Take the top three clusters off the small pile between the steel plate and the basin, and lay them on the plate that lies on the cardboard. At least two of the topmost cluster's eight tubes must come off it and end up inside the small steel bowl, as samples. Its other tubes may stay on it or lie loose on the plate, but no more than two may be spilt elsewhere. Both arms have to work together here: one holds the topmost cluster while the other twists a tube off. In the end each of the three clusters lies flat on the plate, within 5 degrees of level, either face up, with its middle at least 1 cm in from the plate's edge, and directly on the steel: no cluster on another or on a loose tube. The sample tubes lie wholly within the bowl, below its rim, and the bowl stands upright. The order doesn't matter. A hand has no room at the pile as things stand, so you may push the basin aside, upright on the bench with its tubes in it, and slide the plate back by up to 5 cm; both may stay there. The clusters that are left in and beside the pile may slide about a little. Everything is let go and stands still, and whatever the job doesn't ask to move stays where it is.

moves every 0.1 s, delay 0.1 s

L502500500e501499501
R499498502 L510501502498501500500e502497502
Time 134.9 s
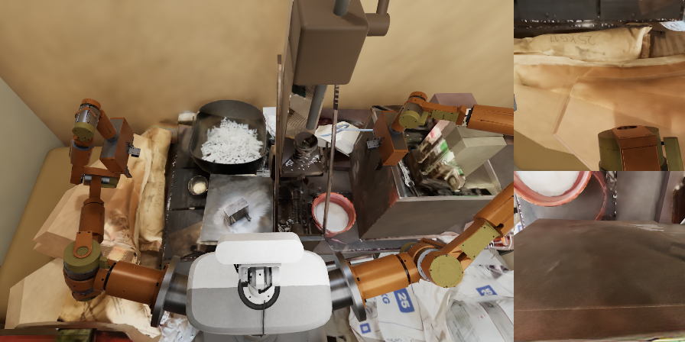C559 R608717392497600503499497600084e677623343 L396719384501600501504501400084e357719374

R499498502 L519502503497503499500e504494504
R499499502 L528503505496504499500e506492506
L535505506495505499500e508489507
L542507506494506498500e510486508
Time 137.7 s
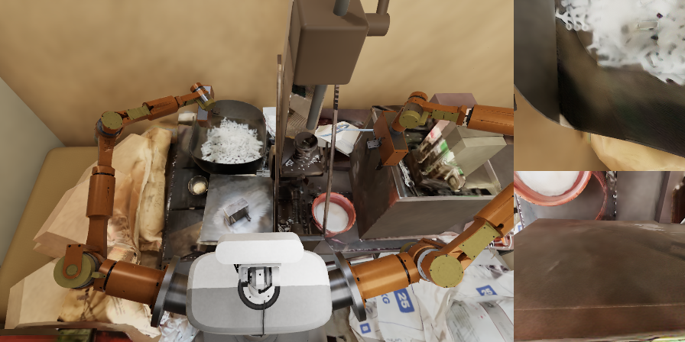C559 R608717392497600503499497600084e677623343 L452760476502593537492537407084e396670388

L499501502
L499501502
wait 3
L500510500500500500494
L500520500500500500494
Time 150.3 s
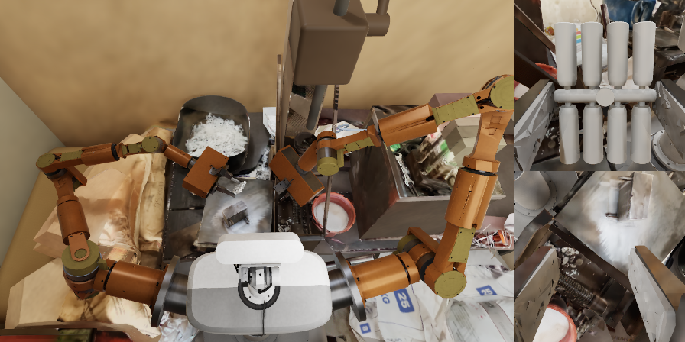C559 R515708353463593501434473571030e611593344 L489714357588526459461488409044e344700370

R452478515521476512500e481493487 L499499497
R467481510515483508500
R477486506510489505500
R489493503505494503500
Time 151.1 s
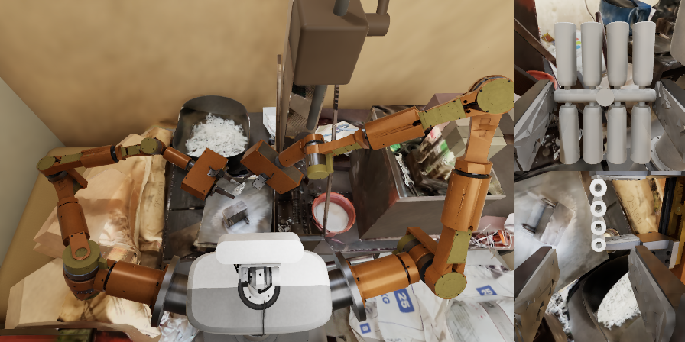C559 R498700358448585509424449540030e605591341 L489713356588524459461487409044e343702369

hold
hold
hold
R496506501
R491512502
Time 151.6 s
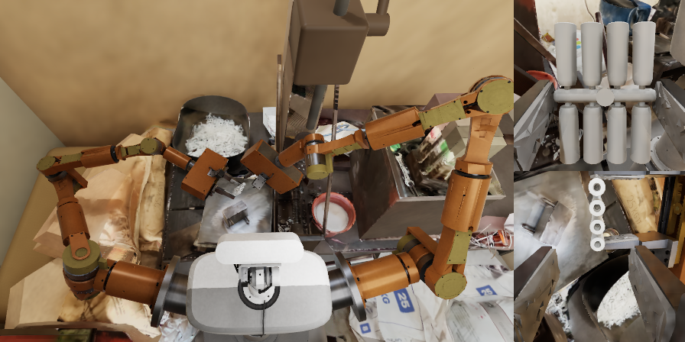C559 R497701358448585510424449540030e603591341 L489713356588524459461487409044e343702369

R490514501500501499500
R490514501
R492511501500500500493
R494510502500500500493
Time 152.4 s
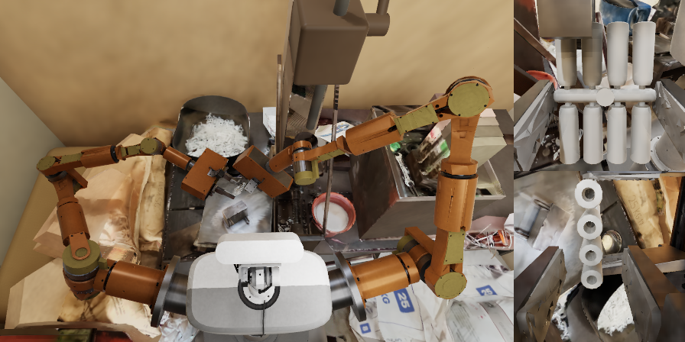C559 R493708358448585510424449541024e594592341 L489713356588524459461487409044e343702369

R500500500500500500491
R500500500500500500491
R500500500500500500486
R500500500500500500487
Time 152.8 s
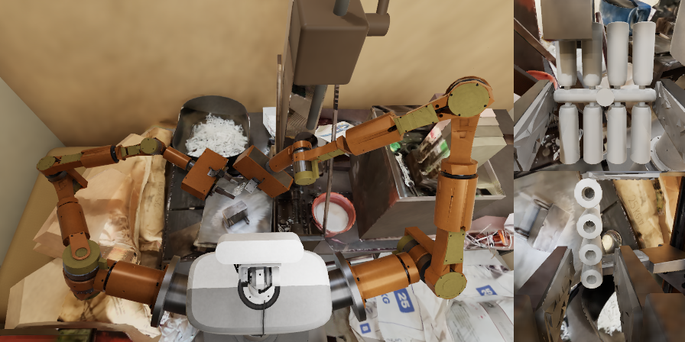C559 R493708358449585510424449541008e594592341 L489713356588524459461487409044e343702369

R500500500500500500492
R500500500500500500495
R500500500500500500495
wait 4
R500500500503495499493
R500500500506490499493
R501500501508487499493
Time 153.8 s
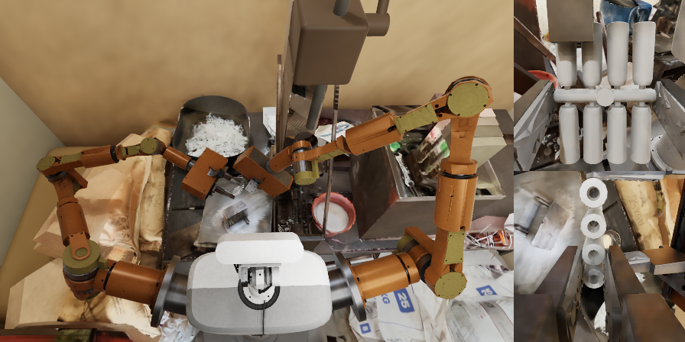C559 R493708359449585510421448533008e594593342 L489714357588525459461488409044e343702369

R501499501509485498493
R500500501510484498493
R500500501510483498493
R502497501509484497492
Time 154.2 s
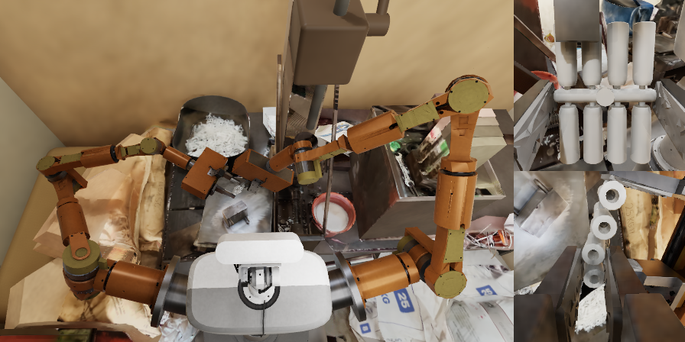C559 R493708359449585510415448505008e597594345 L489714357588525460461488409044e343702369

R504494501509485498492
R506490499509485498492e514499501
R508486499509486498492e517499500
R507488499508487499492
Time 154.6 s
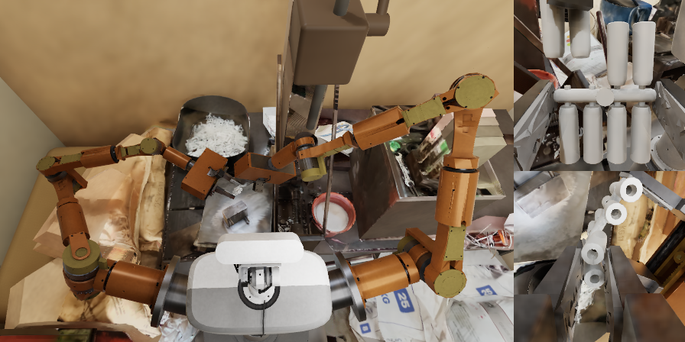C559 R495703359448585510416451478008e602595348 L489714356588525459461487409044e343702369

R506492500507489499492
R503496500503494499492
Re499498496
Re497496494
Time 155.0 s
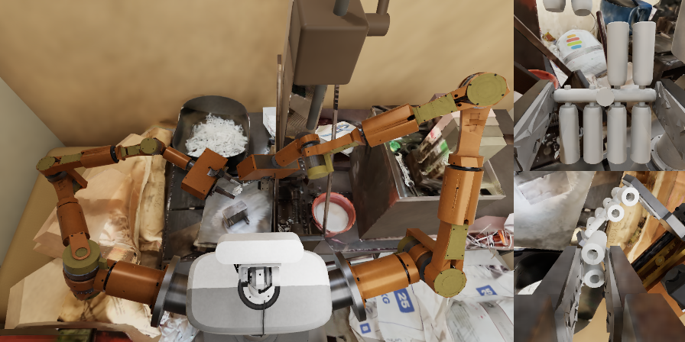C559 R496702359448585509417453469008e605595348 L489714356588525459461487409044e343702369

hold
hold
hold
hold
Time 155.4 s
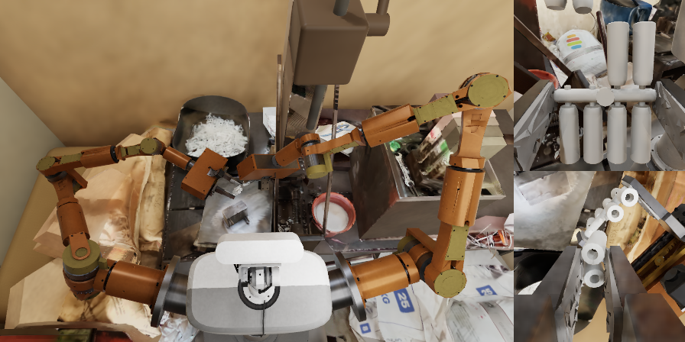C559 R496701359448585510417453469008e605595347 L489714356588525459461487409044e343701369

hold
L497507508502499505500
L494515515503498509500
Re496496492 L488526527506495514500
Re495495491 L483536536509493520500
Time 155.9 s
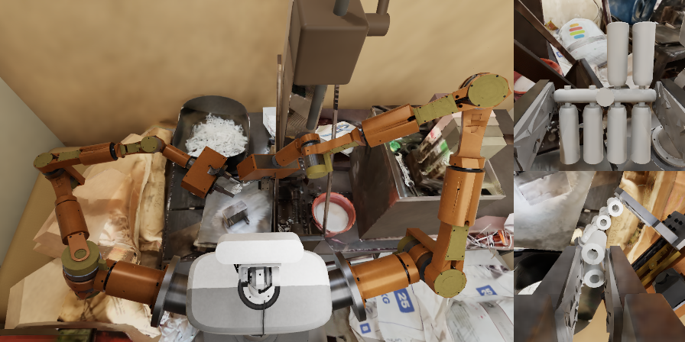C559 R496702359448585509417453469008e605595347 L486720362585537463466486407044e343694370

R500500499503496499492 L480539543511493523500
R499501499506491499492 L480540545511493524500
R499501499510484498492 L480542544511492524500
R499501498513478497492 L480542545511492524500
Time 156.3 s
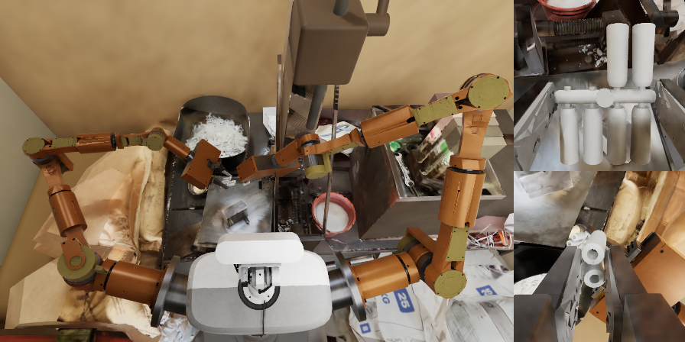C559 R496702359448585510424460449008e605595347 L476741383566573483484491402044e349677374

R499502498515475497492 L481545541510493523500
R499502498516474497492e499501501 L482547538509494522500
R499502497515476497492e497499498 L486553530507496518500e531502515
R499502497513478497492 L490557523505497515500e531513515
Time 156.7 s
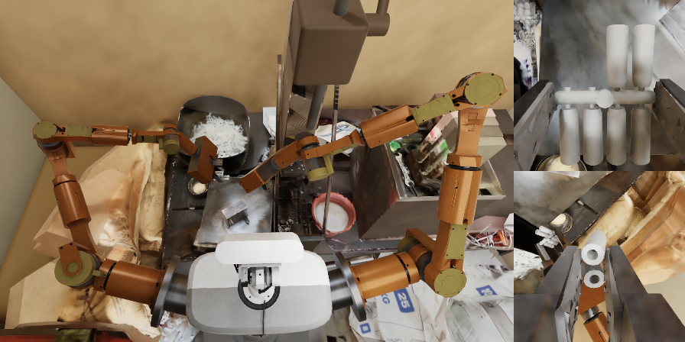C559 R495702358448584511444476420008e605596350 L470758397545589496493499400044e359671379

R500502498510483497492 L493562513502498512500
R500502499506489498492e496496494 L496561507501499509500
R500501499503494499492e494493488 L498549503500499506500
L499538501500500504500
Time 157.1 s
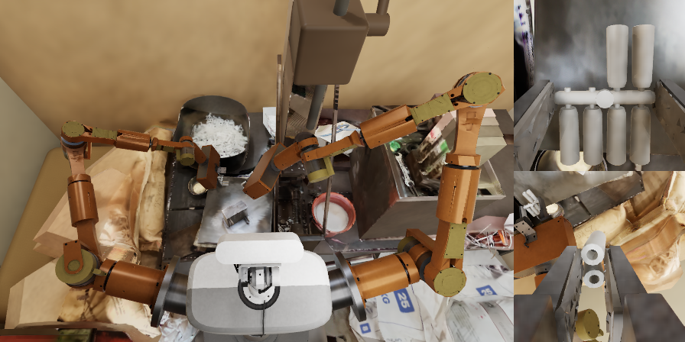C559 R495703357448585509461486409008e605597350 L467783401531595498496499400044e369678384

L500527501
L500521500
Re495494489 L500518500
Re494493488 L500517500
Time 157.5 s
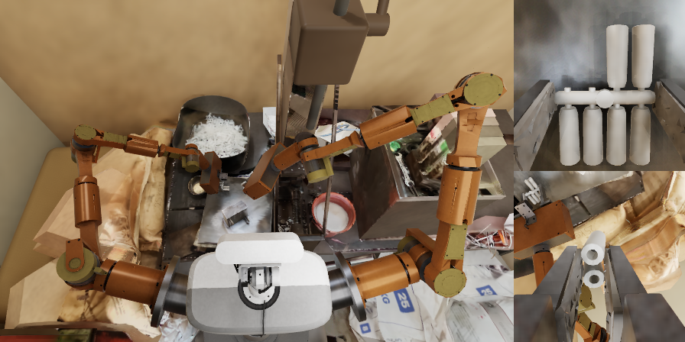C559 R495703357448585509461486409008e604595348 L467793402530595498495500400044e373683385

L500510500500500501514
L500502499500500501512
L500499499
L500500500
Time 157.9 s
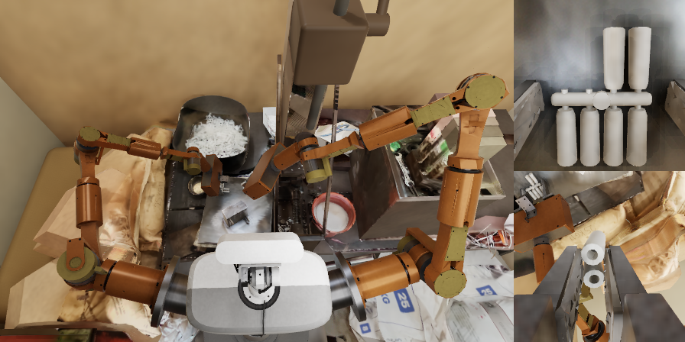C559 R495702357448585509461486409008e603594346 L467795401529596498495500400056e374685386

hold
hold
hold
hold
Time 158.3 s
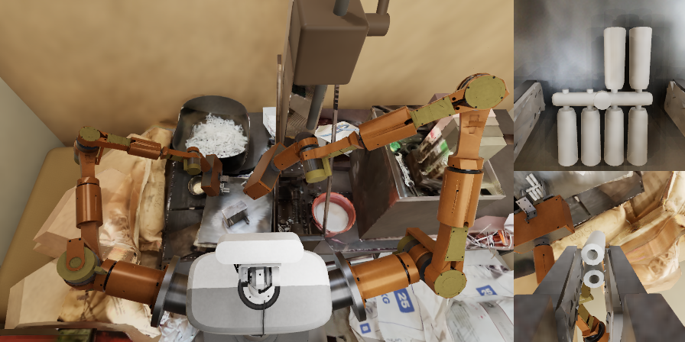C559 R495703357448585509461486409008e603594346 L467795401529596498495500400056e374685385

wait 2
L500489500
L500479500
L518479511
L536484521
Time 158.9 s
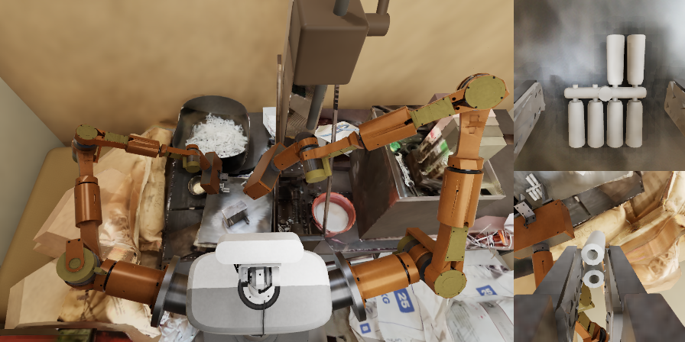C559 R495703357448585509461486409008e603594346 L469790403528596498496499400056e378683386

L551491525
L556499528
L558502528
L558502528500501500500
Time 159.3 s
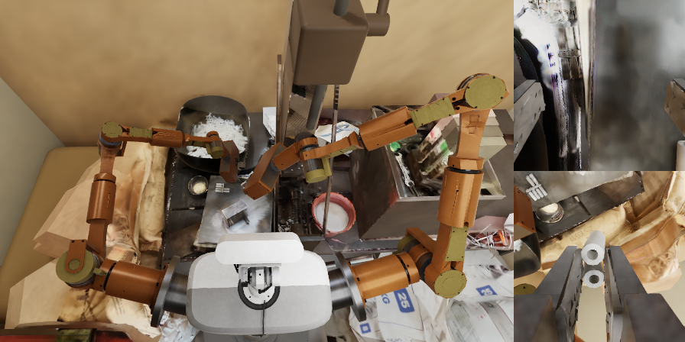C559 R495703357448585509461486409008e603594346 L491787417529596500496501400056e397685388

L549510522
L540517517
L525520509
L516520505
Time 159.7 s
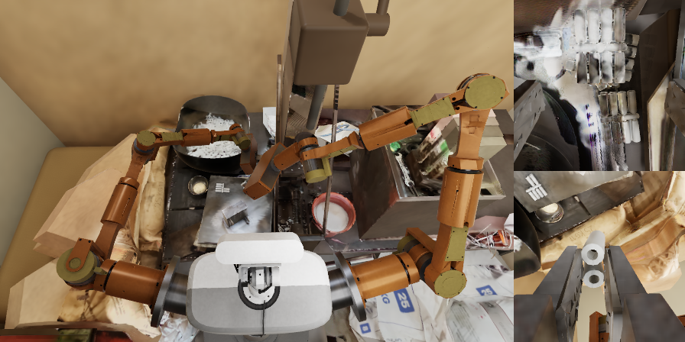C559 R495703357448585509461486409008e603594346 L508793426529596499495501400056e416693387

L508512501
L502503500
hold
hold
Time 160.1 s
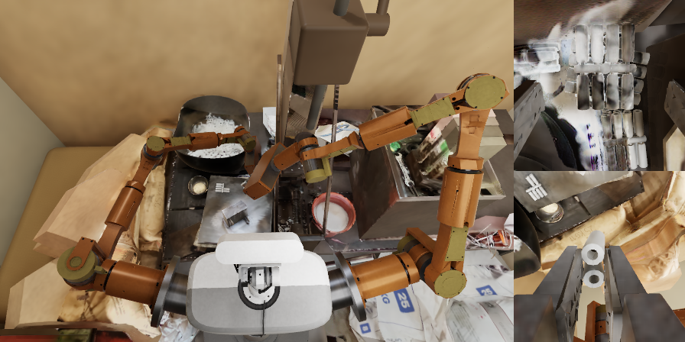C559 R495703357448585509461486409008e603594346 L510796426529596499495500400056e422698386

hold
L503507499
L505513499
L506516499
L506519498
L504516498
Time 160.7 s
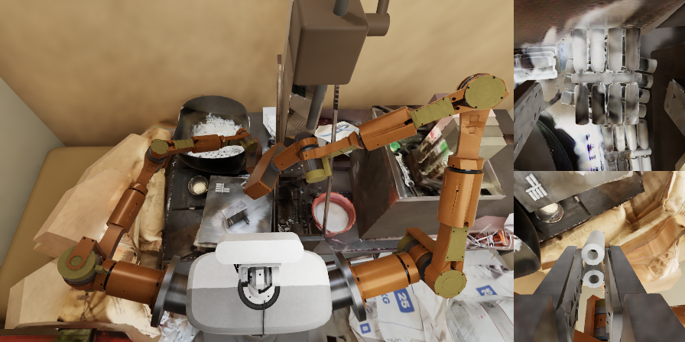C559 R495703357448585509461486409008e603594346 L512802426529596499495500400056e424701385

L502512498
L501511499
L501511499
L501506499
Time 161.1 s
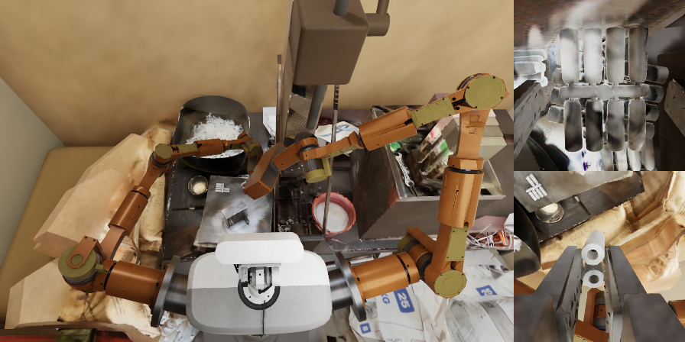C559 R495703357448585509461486409008e603594346 L512807425529596499495500400056e426705384

hold
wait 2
L500501500
L501502501
hold
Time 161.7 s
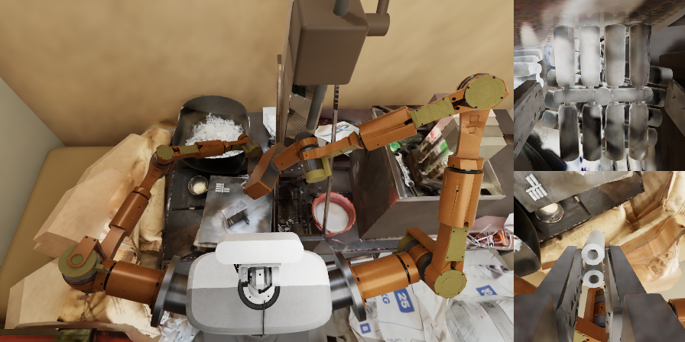C559 R495703357448585509461486409008e603594346 L512807426529596499495500400056e426706383

hold
hold
hold
L500500500500499500495
L500500500500499500495
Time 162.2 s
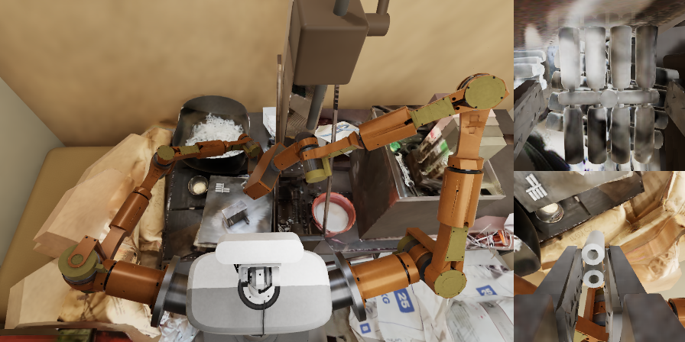C559 R495703357448585509461486409008e603594346 L513808426529596499495500400053e427706383

L500499500500500500493
L500500500500500500493
L500500500500500500493
L500500500500500500493
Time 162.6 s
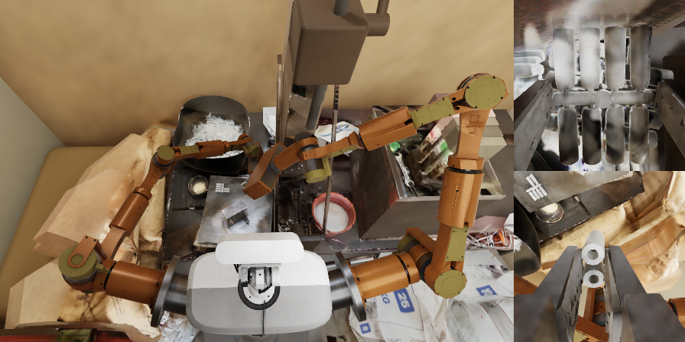C559 R495703357448585509461486409008e603594346 L513808426529596499495500400044e427706383

L500500500500500500493
L500500499500500500493
L500500500500500500495
L500500501500500500506
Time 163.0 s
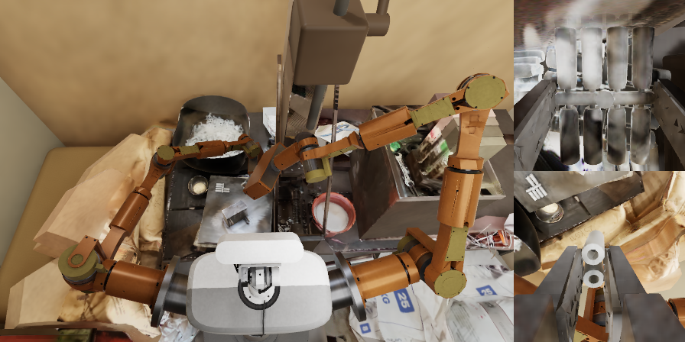C559 R495703357448585509461486409008e603594346 L513808425529596499495500400043e427706383

hold
hold
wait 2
L499491500
L498482500
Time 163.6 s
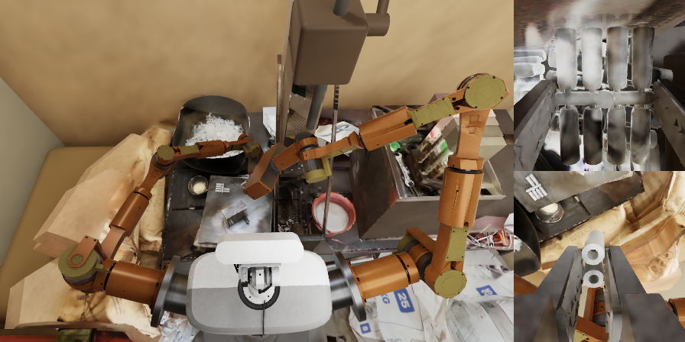C559 R495703357448585509461486409008e603594346 L512807425528596499495500400043e426704384

L496469502
L496460503
L490461497
L484466491
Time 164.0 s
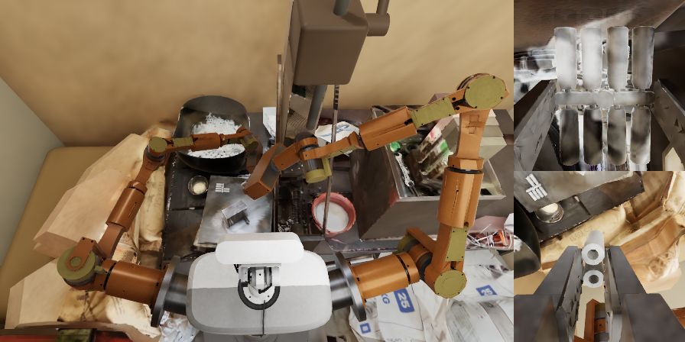C559 R495703357448585509461486409008e603594346 L510792424529596499495500400043e419695386

L471479477
L461494465
L458498463
L460498465
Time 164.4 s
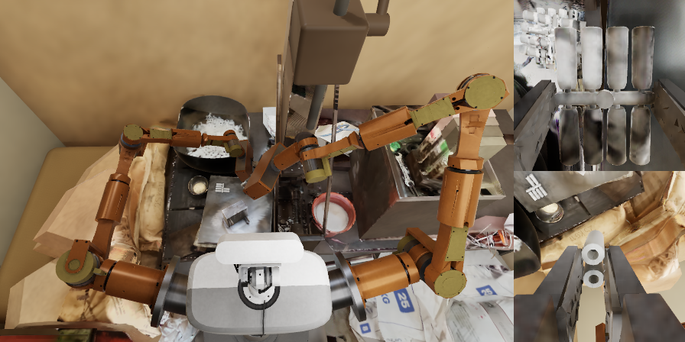C559 R495703357448585509461486409008e603594346 L496788410529596498496499400043e403685389

L470501473
L478505481
L488511490
L496514497
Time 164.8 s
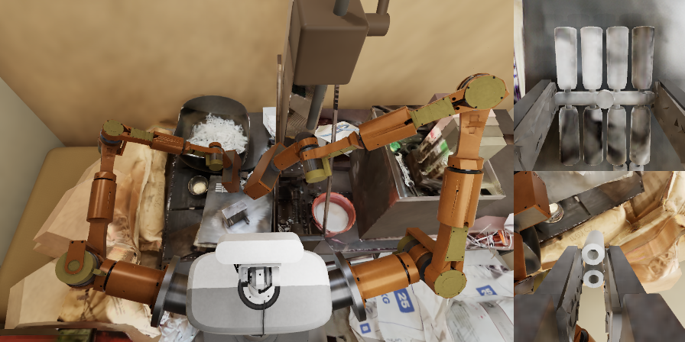C559 R495703357448585509461486409008e603594346 L487790401529596499495500400043e393682389

L499515499
L500515500
L500509500500500500514
L500502499500500500513
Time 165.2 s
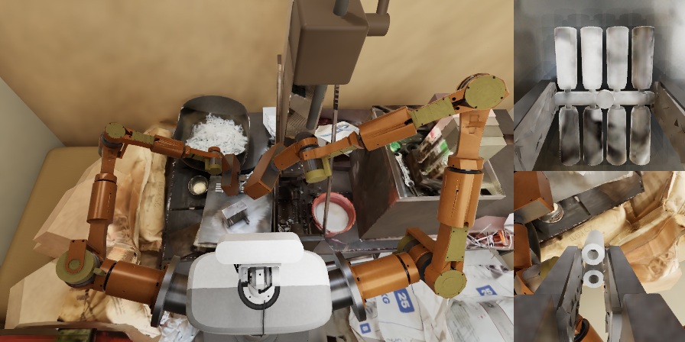C559 R495703357448585509461486409008e603594346 L487795401529596498495500400052e393684389

hold
hold
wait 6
L500489500
L500478500
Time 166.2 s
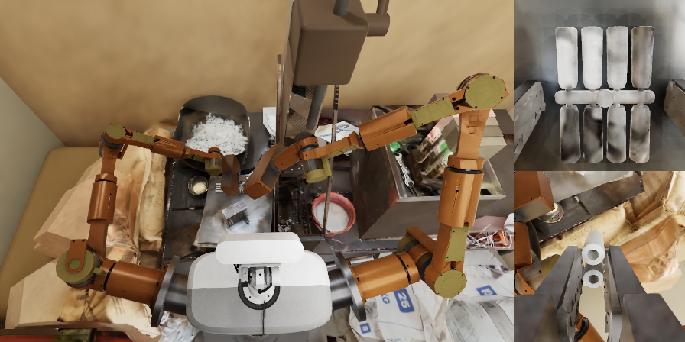C559 R495703357448585509461486409008e603594346 L487794401529596499495500400056e394684389

L513481517
L526489534
L536498542500500499508
L538506546499500500508
